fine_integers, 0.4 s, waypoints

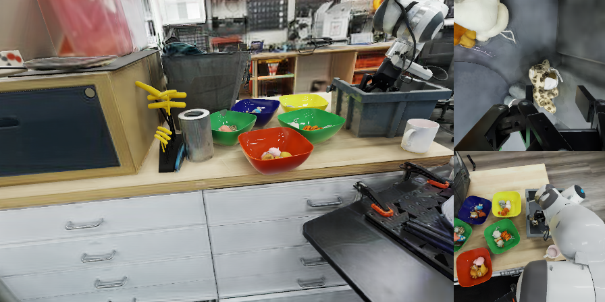R 486 -261 97, 21 37 -90, 42 80 43, 50. Camera -98 578 398, 82 -33 -47, -41 -91 -7
48598,-26050,9724,7165,28738,6416,5035

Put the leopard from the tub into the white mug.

49522,-24133,3797,7144,28639,6780,4998
